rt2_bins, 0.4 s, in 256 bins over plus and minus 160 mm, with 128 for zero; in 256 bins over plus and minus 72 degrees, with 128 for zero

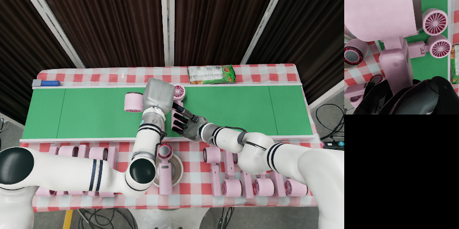R 499 3 226, 78 53 31, 31 9 -94, 46, tips -30 95 116, -47 131 134, -42 84 79, -49 82 58, -69 84 49. L 499 30 235, 6 -24 -97, 97 -21 11, 30, tips 15 97 112, 36 122 138, 40 86 94, 46 86 65, 62 90 52. Camera 209 -6 889, 37 1 -93, 3 -100 0

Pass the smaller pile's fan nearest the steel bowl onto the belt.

0 128 128 128 128 128 128 195 128 128 128 128 128 128 128 128 128 128 128 128 128 128 128 128 128 129 128 128 128 125 128 128 128 128 128 128 128 128 128 128 128 128 128 128 128
